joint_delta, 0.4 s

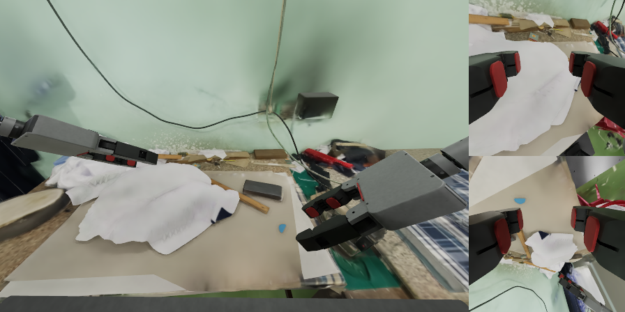R joints 75 78 -72 -101 19 -54 -55, 399 -214 173, 11 56 -82, -86 47 20, 106. L joints -94 32 83 -112 -143 46 -2, 610 350 247, 53 -48 -70, -36 -87 34, 106. Torso joints 513. Base. Camera 131 -1 608, 82 1 -58, 1 -100 0

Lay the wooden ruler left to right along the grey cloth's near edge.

B519502497
